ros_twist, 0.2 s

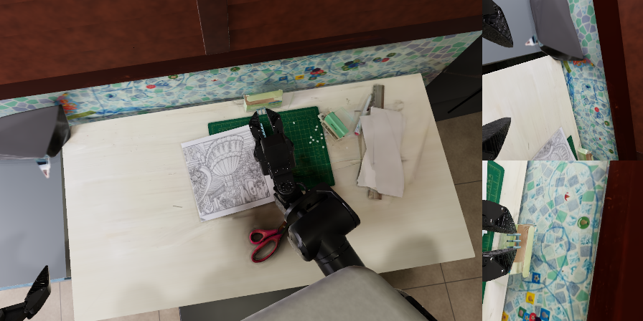R 527 -57 91, 91 4 -42, 10 -99 12, 20. L 264 459 226, 76 -28 -59, -36 -93 -2, 92. Camera 200 48 1022, 23 -4 -97, -16 -99 0

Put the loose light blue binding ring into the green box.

right_twist: {linear: {x: 0.010, y: -0.001, z: -0.014}, angular: {x: 0.31, y: -0.15, z: -0.21}}
right_gripper: {position: 0.014}
left_twist: {linear: {x: 0.000, y: 0.000, z: 0.000}, angular: {x: 0.00, y: 0.00, z: 0.00}}
left_gripper: {position: 0.092}
